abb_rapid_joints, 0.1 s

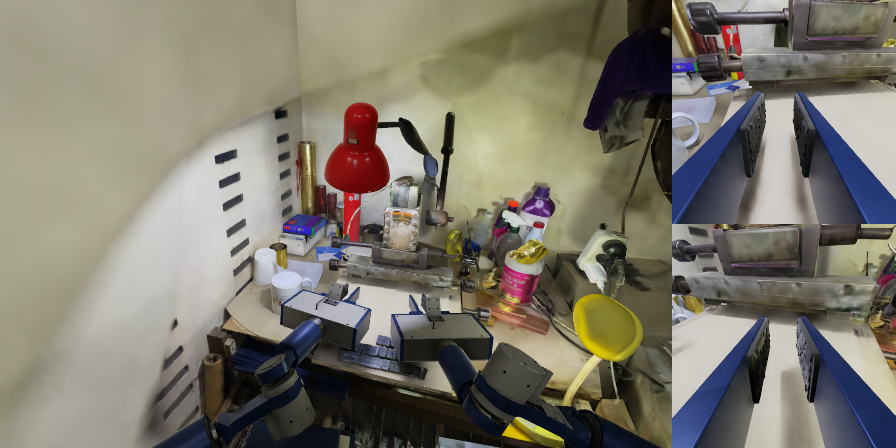R joints -48 69 31 -111 -21 76 65, 662 -196 165, 98 0 -21, 0 -100 -1, 20. L joints -117 -106 148 -75 41 42 -56, 707 -54 162, 87 -44 -21, -45 -89 0, 21. Torso joints 554. Base. Camera 104 -2 608, 91 -3 -41, -3 -100 0
T_ROB_R: MoveAbsJ [-47.6,69.0,30.7,-111.0,-21.3,76.3,65.1], vmax, fine, tool0;
T_ROB_R: g_MoveTo 19.7;
T_ROB_L: MoveAbsJ [-117.1,-106.0,147.8,-74.8,40.7,42.2,-55.7], vmax, fine, tool0;
T_ROB_L: g_MoveTo 20.5;
Set_torso [554.0];
Set_base [0.0,0.0,0.0];

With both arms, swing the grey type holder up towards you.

T_ROB_R: MoveAbsJ [-48.1,67.5,31.5,-107.7,-21.7,72.3,66.9], vmax, fine, tool0;
T_ROB_R: g_MoveTo 0.0;
T_ROB_L: MoveAbsJ [-118.1,-109.9,144.0,-65.5,44.6,36.2,-58.3], vmax, fine, tool0;
T_ROB_L: g_MoveTo 0.0;
